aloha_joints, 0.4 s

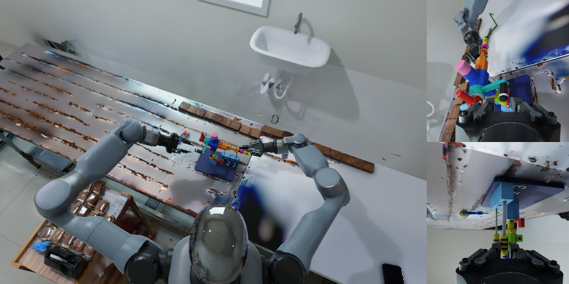R joints -147 -55 79 52 -77 -26 76, 596 -89 116, 0 97 -25, -100 0 1, 14. L joints 116 28 -85 -92 -51 -16 55, 516 140 222, 18 -77 -62, -82 23 -52, 29. Camera -125 12 1229, 56 2 -83, 7 -100 2
[2.027, 0.489, -1.489, -1.607, -0.886, -0.288, 0.968, 0.28, -2.559, -0.952, 1.375, 0.899, -1.346, -0.451, 1.318, 0.13]

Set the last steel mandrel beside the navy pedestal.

[2.027, 0.489, -1.489, -1.607, -0.886, -0.288, 0.968, 0.29, -2.591, -0.941, 1.443, 0.892, -1.402, -0.431, 1.313, 0.00]
